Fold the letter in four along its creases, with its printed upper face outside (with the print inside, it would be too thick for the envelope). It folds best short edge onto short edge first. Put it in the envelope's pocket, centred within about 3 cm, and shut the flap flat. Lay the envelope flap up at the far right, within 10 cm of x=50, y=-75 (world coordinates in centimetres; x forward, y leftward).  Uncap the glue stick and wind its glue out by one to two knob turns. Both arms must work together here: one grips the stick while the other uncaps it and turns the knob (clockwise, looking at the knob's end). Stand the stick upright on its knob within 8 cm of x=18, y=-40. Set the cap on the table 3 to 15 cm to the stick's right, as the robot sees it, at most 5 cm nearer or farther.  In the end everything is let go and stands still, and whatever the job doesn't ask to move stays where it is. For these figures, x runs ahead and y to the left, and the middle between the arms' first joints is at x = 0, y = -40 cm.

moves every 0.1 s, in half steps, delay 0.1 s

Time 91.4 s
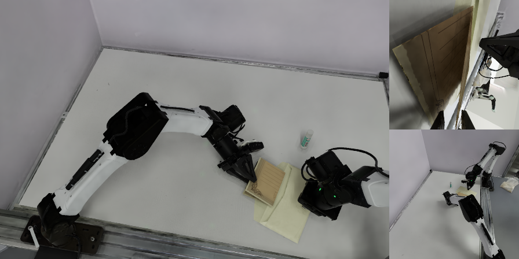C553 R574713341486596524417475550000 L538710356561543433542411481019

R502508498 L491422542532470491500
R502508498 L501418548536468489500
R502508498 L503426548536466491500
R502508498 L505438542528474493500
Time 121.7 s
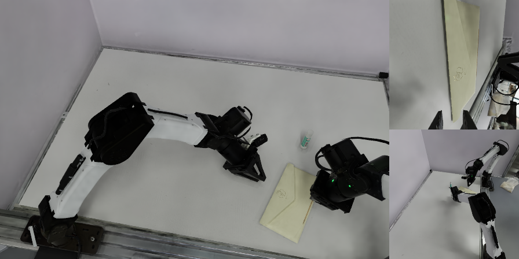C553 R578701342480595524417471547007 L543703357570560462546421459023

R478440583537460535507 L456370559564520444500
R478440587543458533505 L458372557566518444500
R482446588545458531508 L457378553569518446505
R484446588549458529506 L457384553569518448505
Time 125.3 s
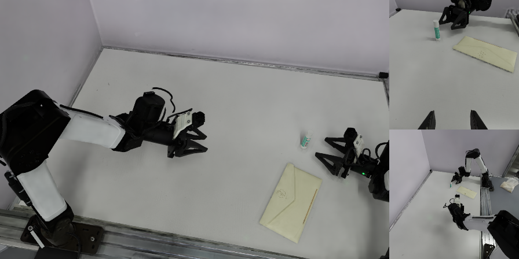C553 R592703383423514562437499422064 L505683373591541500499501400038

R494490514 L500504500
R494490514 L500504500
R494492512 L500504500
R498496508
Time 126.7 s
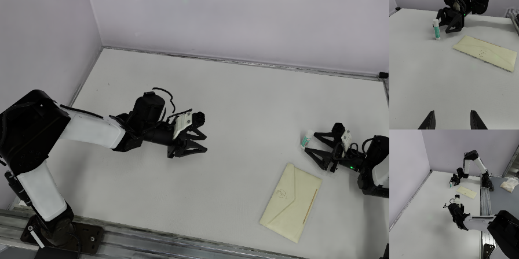C553 R583705389421514559440499420064 L505684373591541500500501400038

R489498524
R498498516
R500500506500502502460
R500498502500502502460
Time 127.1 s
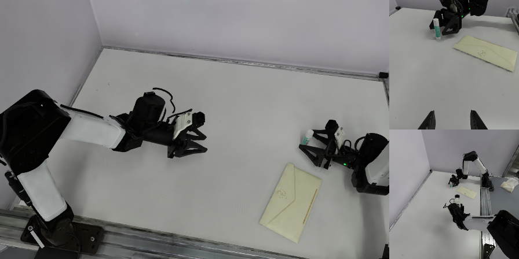C553 R582705392422513562438500422058 L505684373591541500500501400038

R500498502500500500460
R500498500500500500475
R500498500500500500480
R500498500500500500483
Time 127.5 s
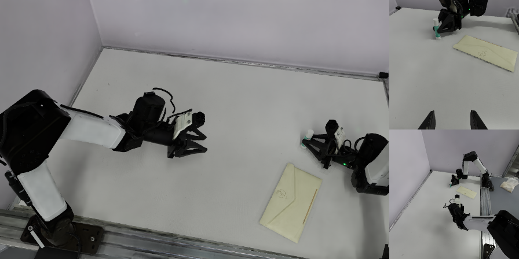C553 R582705392423513562437499422018 L505684373591541500500501400038

R498498500500500500483
R498498500500500500483
L488494500486498504500
L474488501472496505500
L464482499460496509500
L462466501456496505500
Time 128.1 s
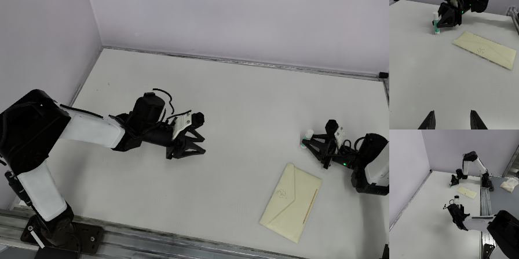C553 R582705392423513562437499422018 L502687374589546498503490401038

L464448495456498503500
L466442489454500501500
L464446485452500503500
L462448483450500503500
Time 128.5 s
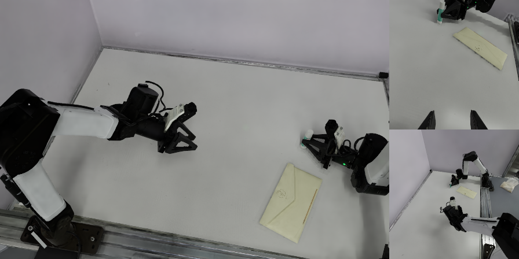C553 R582705392423513562437499422018 L497683375587548493509470405038

R498472496 L463450481448500503500
R496444492 L463448479448502503500
R493426480504508488490 L463444477448502503500
R489422470509516474490 L465442475448502503500
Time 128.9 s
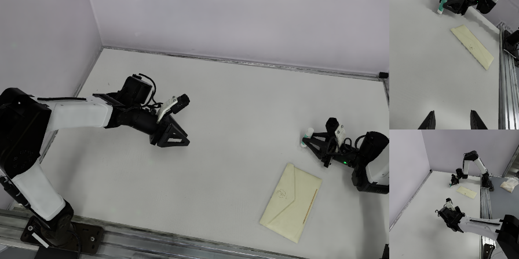C553 R582698392423512563437501422018 L491680376585550485514450415038

R481444457507524464490 L465442471448500503500
R477466453507530458490 L467442469446500503500
R477486453503534456490 L471440469444500502500
R481494455503536454490 L475438469444498502500
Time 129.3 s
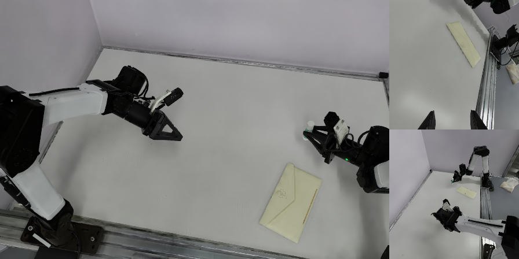C553 R576686386430517569432515428018 L487675375584550477519435426038

R483494460503538452490 L481438467442498502500
R485492462505540450490 L485444464440498504500
R485498464503542450490 L493446464438498504500
R487506466503544450490 L499442466438496504500
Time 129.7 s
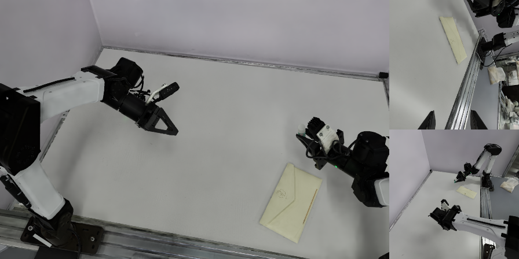C553 R568678379443523579429534438018 L485669373583547469524421443038

R489514468501546448490 L507442466440496502500
R493516468501548446490 L513440466440494502500
R493514472503550446490 L521442467440494502500
R493500478507550446490 L525442469438494502500
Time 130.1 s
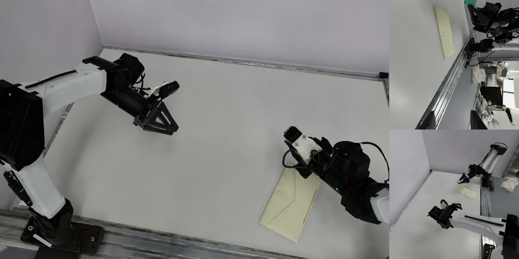C553 R558677370461532586431552450018 L485663370582542462531411467038

R488482486513550448490 L533444467438496502500
R484474490515550448490 L535444467438496502500
R482482490515550446490 L541450467440496502500
R482488486514550444490 L547454469440496502500
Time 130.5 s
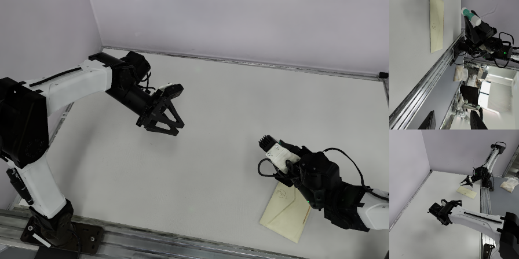C553 R550674366478532592436567462018 L489660368582537456536407488038

R482488486516550444490 L561466474456498499500
R480484483515550446490 L573478478470500493500
R476484481517548448490 L585492480482502492500
R475486479517548448490 L591506478488502490500
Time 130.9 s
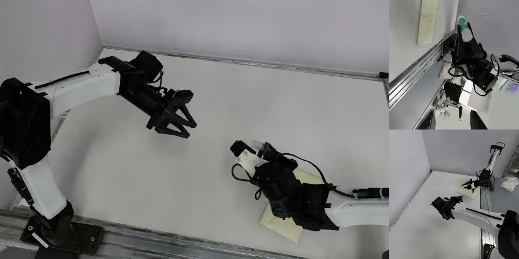C553 R540671363500528596448582476018 L497657365582532452539408506038

R496492484513538458490 L589510482492502490500
R520498493511528468490 L580514488494500492500
R540502497507520478490 L568514496498498494500
R536500501506516484490 L546508499
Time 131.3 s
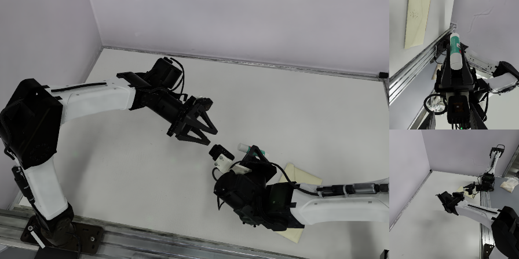C553 R534670360515523596459590485018 L510660361582527450537408510038

R528500503506512488490 L538506497
R522498505506510490490 L532506495
R516500504504508492490 L530510493
R512502504502506494490 L528512491
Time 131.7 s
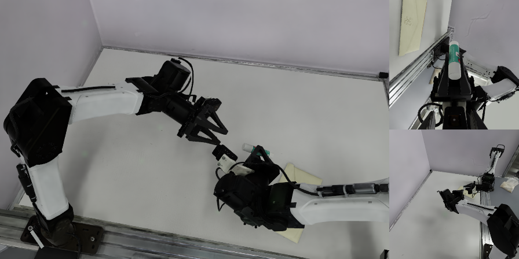C553 R537669360519520596461592489018 L516661362583526451536407511038

R508506504500504494490 L524510493
R504506504 L518504492
L518502492
L518500492502502496500
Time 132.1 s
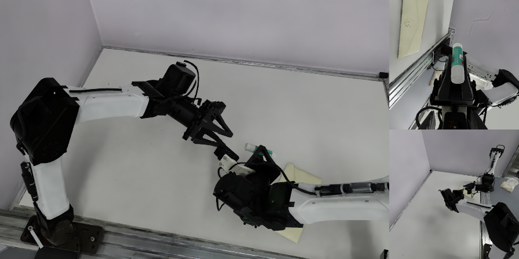C553 R539670360522519596464593490018 L519663361583527451537408512038

L522502491
L518500492502504496500
L512498494504504494500
L508492496504504494500
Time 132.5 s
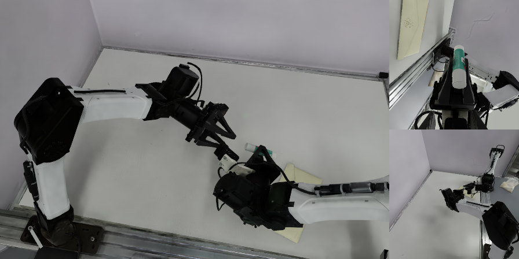C553 R539670360522519596464593490018 L520664361583527451537408513038

L508488496506502494500
L508488496504502494500
L506488496504502494500
L506488496504502494500
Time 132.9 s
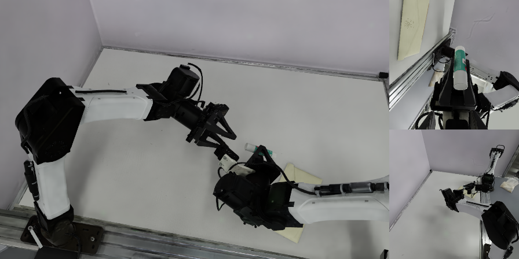C553 R539670360522519596464593490018 L521665361583527451537408513038

L504490496504502496500
L502492496
L502494498
L500494500
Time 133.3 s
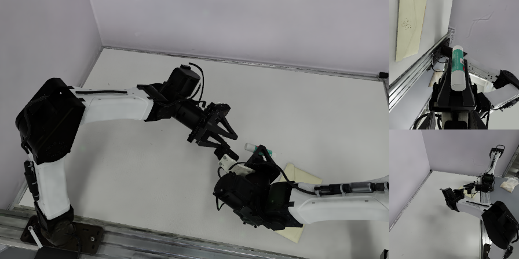C553 R539670360522518596464593490018 L521664360583526451536407512038

L500494500
L500494502
L500494500
L500494500
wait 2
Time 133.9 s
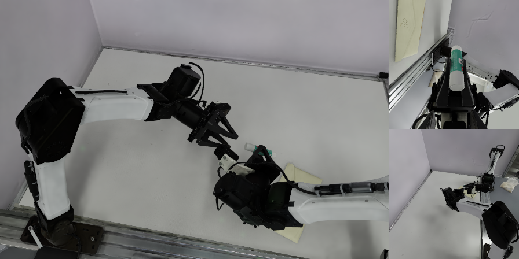C553 R538670360522518596464593490018 L522663360583526451535407511038

L522504493500504496500
L548508487498506494500
L558514486498506496500
L558526490
L542528497494498502500
L530520505496496502500
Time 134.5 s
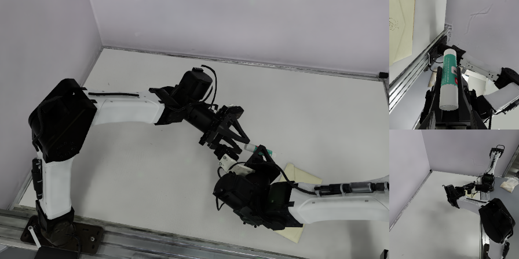C553 R538670360522519596464593490018 L529664357582524447533406508038

L520514509496494502500
L514512508496496502500
L510514506496496504462
L508516506496496504462
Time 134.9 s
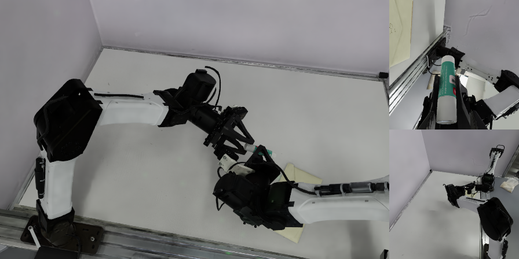C553 R539669360523518596464593491018 L531665357582523448532406509030

L506514504496498504477
R496504498 L506510502496498502482
R496504498 L506510502498498502482
R496504498 L506508502498498502482
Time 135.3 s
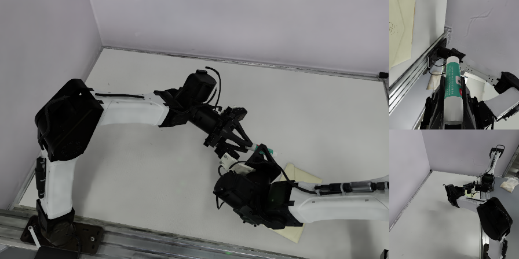C553 R539669361523518596464593492018 L532665358582524448533406510019

R494504496 L504508502
R496502498 L502506500
R496502498 L502506500
R496502498 L502506500
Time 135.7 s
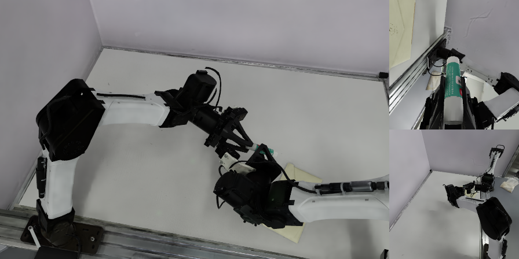C553 R539669361524518595464593491018 L532666358583523449533406511019

R496502498 L502506500
R496502498 L502506500
R512508498498502492490 L490492510490498500490
R528514499496504484490 L477476519478496499490
R544520497497508474490 L477478519480496497490
R556526496495510464490 L480480511486498496490
R568532494493512456490 L476474515484498494490
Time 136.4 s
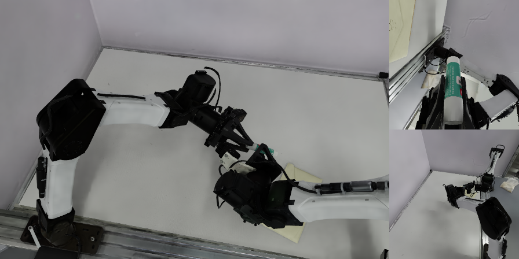C553 R540669361524518595464593492018 L532665358583521448535408519019

R578534492493514448490 L469470519480496493490
R584536492494516444490 L465466521478496493490
R586536490494516444490 L465464521482498492490
R594538491492518440490 L463462523496504490490
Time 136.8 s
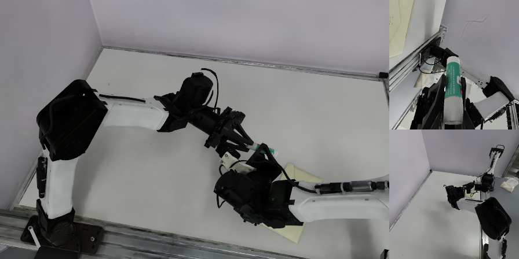C553 R540669361524517595464593492018 L532665358585517450535411528019

R598538491492518436490 L461460523510508486490
R604540489492520432490 L457460525522510485490
R606540489492520432490 L457460527532514485490
R608540489492520430490 L457460527540516483490
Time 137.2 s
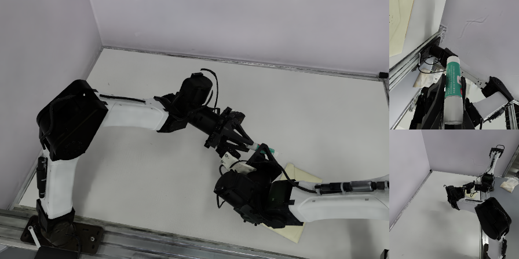C553 R540669361524517595464593492018 L532665358584518449535409525019

R608540489492520430490 L455462529546516485490
R608540489492520430490 L457466529550514485490
R606538491492520430490 L457464527524508487490
R604542489490520430490 L459462527496500488490
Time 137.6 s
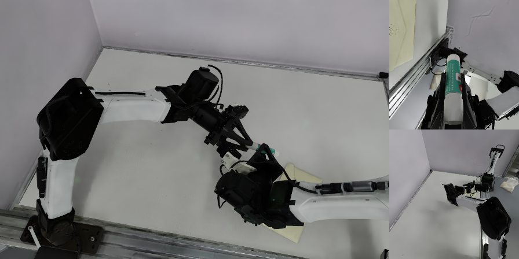C553 R540669361525517595464593493018 L531665358581528448533406502019

R604540489490520430490 L461460527486498490490
R602540489490518430490 L461460525486498492490
R600538489490518432490 L459460525490500492490
R600538489490518432490 L459460525492500490490
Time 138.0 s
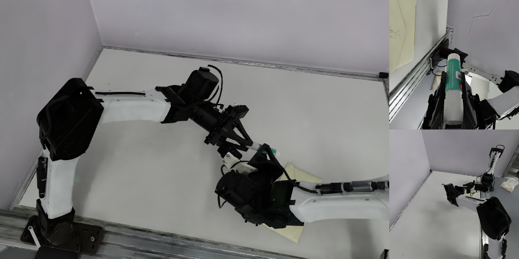C553 R541669361525517595465593493018 L532665358581526448533406505019

R598538491490518432490 L459460525494502490490
R596538489490518434490 L459460525496502490490
R596538489492518434490 L459460525496502490490
R594538489492518434490 L459460523496502490490
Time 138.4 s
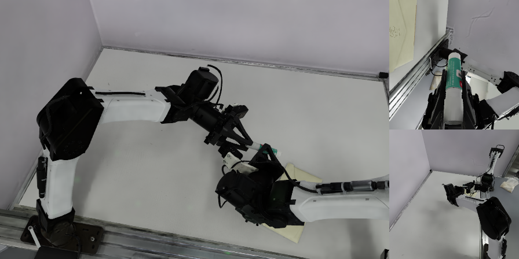C553 R542670361527516595467594493018 L532665359581526448534406506019

R588536490492516440490 L461460523496502490490
R550512491499510462490 L472464505498504492490
R530496493503506476490 L480470487500506492490
R516490494506504488490 L488482486500504496490
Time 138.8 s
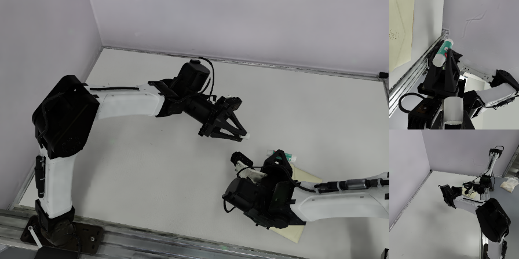C553 R553675360536514592493599488018 L528660363583521448529405508019

R508492498506502494490 L492500492
R504494500 L496516498
R498496502 L500522500
R494492504502500508490 L502518502
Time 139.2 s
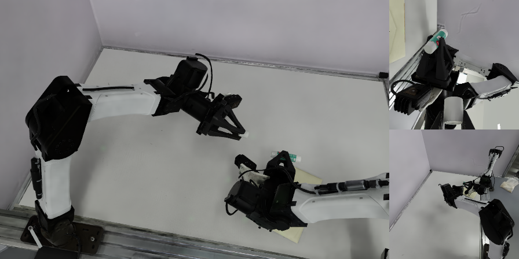C553 R555675359538511592499599489018 L526658362582520447528404507019

R494492504502500510490 L502512504
R496494502502500508490 L504510504
R494494502502500508490 L504510504
R494494502502500508490 L504510504
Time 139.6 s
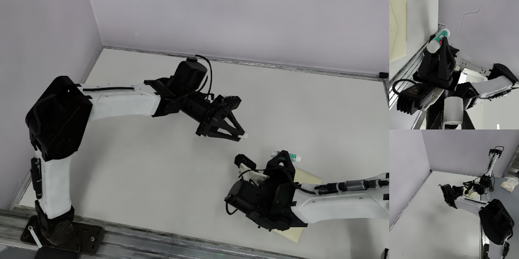C553 R555675359538510592498599490018 L526658362582520447528404508019

R494494502500500506490 L502510504
R494494502 L502510504
R496496500 L502508504
L502508504
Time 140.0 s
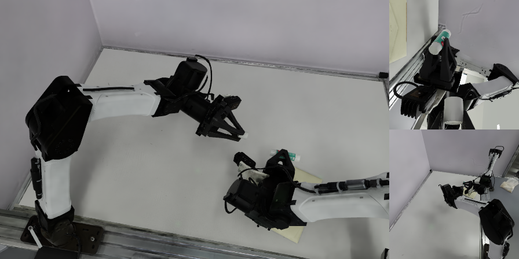C553 R554674360538510592495599491018 L526658362582520447528404508019

R500504498 L502508502
R500504500 L502508502
R498504500 L502506502
R498504500
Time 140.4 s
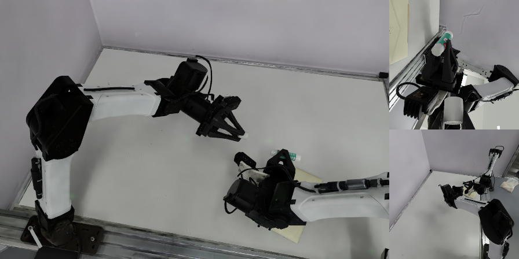C553 R555674360538510592495599491018 L526659362583521447529405508019

R498504500
hold
hold
hold
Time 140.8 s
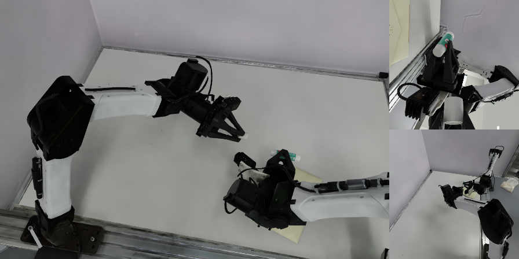C553 R555674360538511592495599490018 L527660362583521447529405508019

hold
hold
R507508526498486504490 L478498493498494514490
R515514552496474506490 L458500489495488530490
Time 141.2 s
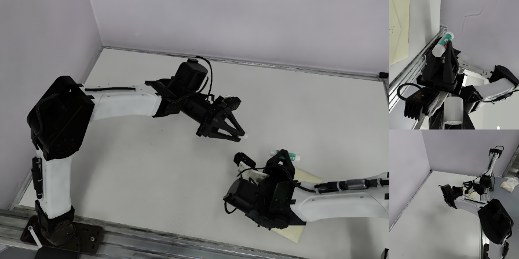C553 R554675360537512592496599489018 L526660362583521448529405508019

R522518577494464510490 L448516483493480544490
R511506598496454516490 L443522476493476550490
R505504608496444518490 L457536477493474552490
R501502608498438516490 L473554477491474554490
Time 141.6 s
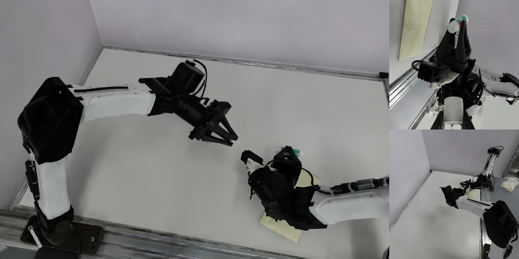C553 R561681368530519593495598481018 L521664361582534454544411513019

R489498600500434518490 L490568482488474558490
R476498589500432518490 L503572476484474560490
R476510581498432516490 L511572478484472560490
R482524578494434512490 L520572489484470560490
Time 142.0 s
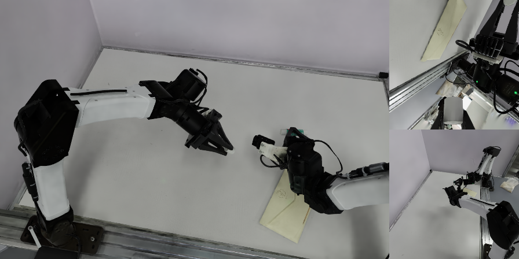C553 R566681384508524597491597477018 L520673359576552461562425521019

R473524549493458552490 L526566495486470558490
R463512525489484596490 L528560497488468558490
R452490509490508636490 L526558495488468558490
R458482507488522658490 L524558493486468560490
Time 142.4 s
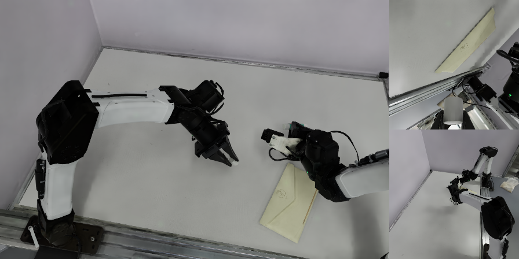C553 R568687391490530595468589468018 L525686358563570467578446532019

R470482507483532668490 L522560493486468560490
R474484505481536672490 L520562493486466562490
R478486505479540674490 L518562488486466562490
R480488505477540675490 L516560486486466564490
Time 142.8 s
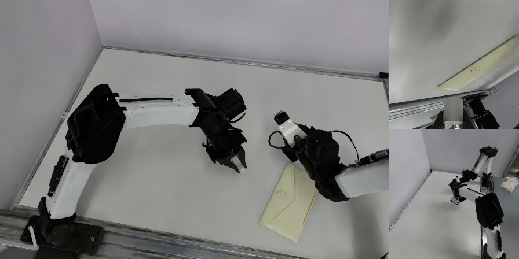C553 R566686392487529595417550473018 L530695358550581470583464542019

R482488506477542675490 L510558484486466564490
R482488506479540668490 L500556484488468562490
R482488506484530632490 L486540484489474552490
R482488506487526616490 L476534483491480540490
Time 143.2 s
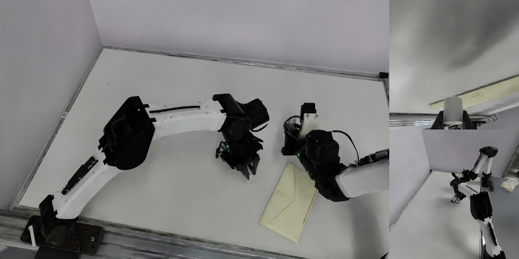C553 R566686392487529595403478494018 L537704358534590472583485553019

R482488506489522602490 L472526483493486528490
R484490506491518592490 L478520483496490518490
R482490506492516582490 L486520486498492514490
R482490506496512566490 L486522484498494512490
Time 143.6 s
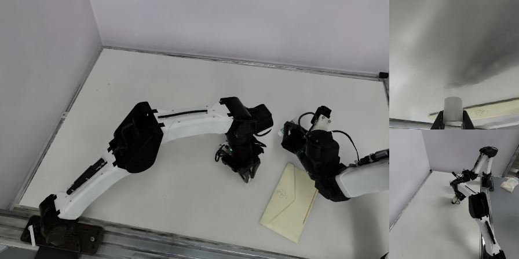C553 R566685392487529595425435510018 L536708358528592472582493557019

R484490506499506546490 L486528484496494512490
R484490506501502530490 L486532484496496512490
R482490506504498518490 L490530484496496510490
R484490506504496512490 L490524484498496510490
